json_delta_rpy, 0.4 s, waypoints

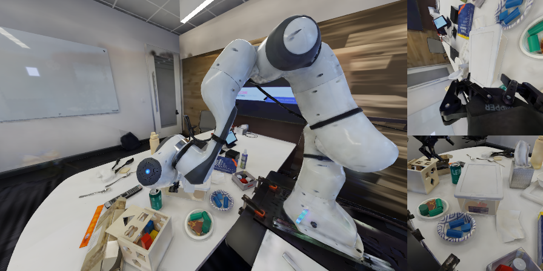R 505 248 236, 47 -60 -65, -39 51 -76, 88. Camera 81 547 649, 63 -70 -34, -74 -68 3

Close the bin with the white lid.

{"arm": {"position": {"x": -1.9, "y": 0.0, "z": 0.4}, "rotation": {"roll": -0.1, "pitch": 0.0, "yaw": 0.1}}}
